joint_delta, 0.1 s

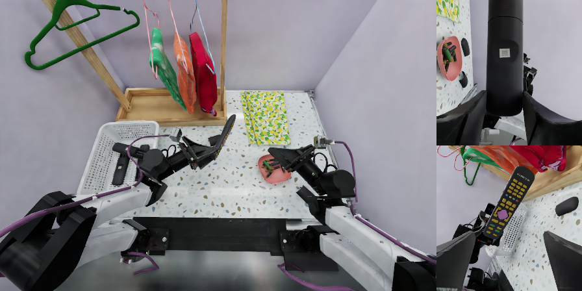R joints 3 63 8 64 -36 67, 275 -160 218, 76 64 13, 40 -29 -87, 85. L joints -25 81 20 60 30 -90, 272 47 201, 57 -82 -1, 2 0 100, 46. Camera 29 26 703, 47 0 -88, 1 -100 0

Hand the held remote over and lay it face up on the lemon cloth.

R714496491472803559499 L506498514483496482454
